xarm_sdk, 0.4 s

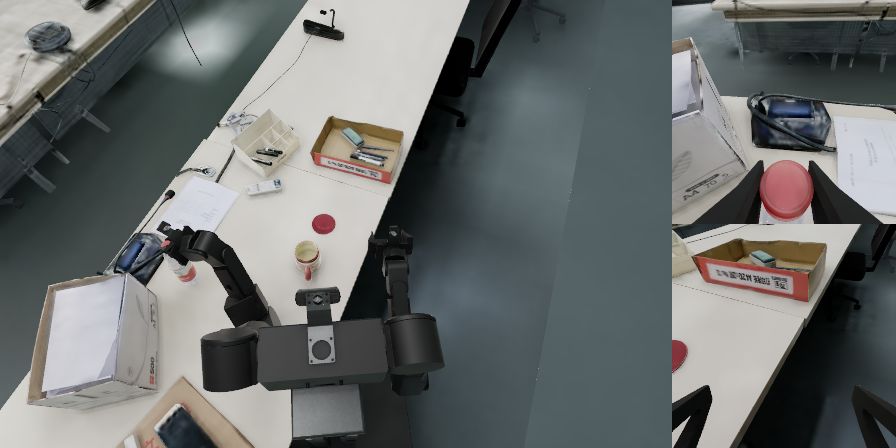R 449 -227 113, 93 1 -36, -1 -100 -3, 99. L 385 459 251, 28 86 -43, 94 -33 -5, 31. Camera -199 -34 1324, 50 -2 -87, -6 -100 -2
right.set_servo_cartesian([449.3, -227.0, 113.4, -175.4, -68.9, -4.6])
right.set_gripper_position(845)
left.set_servo_cartesian([385.0, 459.3, 251.4, -174.0, -64.3, 65.0])
left.set_gripper_position(265)

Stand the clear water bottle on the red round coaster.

left.set_servo_cartesian([432.9, 339.7, 292.4, -180.6, -65.9, 41.9])
left.set_gripper_position(168)
